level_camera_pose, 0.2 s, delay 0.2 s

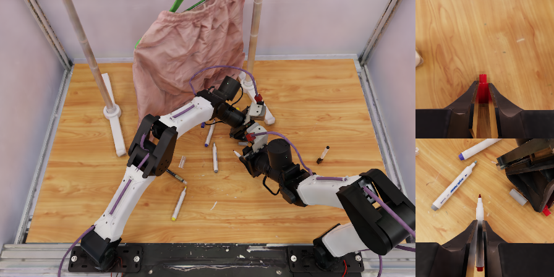R 83 914 462, -60 42 68, 75 2 66, 8. L 127 959 556, 82 51 -26, -26 -9 -96, 13. Camera 979, -2 86 50, 100 3 0
R521728365440542568575502566008 L532740389582551474474491404013

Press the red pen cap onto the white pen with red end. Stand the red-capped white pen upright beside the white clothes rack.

R520714363438555555571511569000 L526724387592536485479512403000
